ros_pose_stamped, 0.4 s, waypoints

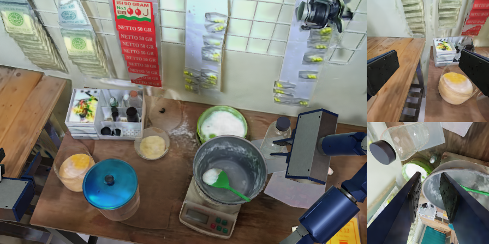R 481 -243 217, 35 34 -87, -93 16 -32, 24. L 384 402 221, 92 2 -38, 1 -100 -2, 86. Camera 62 -47 1013, 51 6 -86, 11 -99 0
right_pose: {position: {x: 0.4805, y: -0.2425, z: 0.2170}, orientation: {x: -0.648, y: 0.719, z: 0.007, w: 0.252}}
right_gripper: {position: 0.0241}
left_pose: {position: {x: 0.3836, y: 0.4021, z: 0.2209}, orientation: {x: -0.831, y: 0.000, z: -0.556, w: 0.010}}
left_gripper: {position: 0.0860}

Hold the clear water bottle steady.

right_pose: {position: {x: 0.4977, y: -0.2952, z: 0.1890}, orientation: {x: -0.362, y: 0.860, z: 0.083, w: 0.349}}
right_gripper: {position: 0.0238}
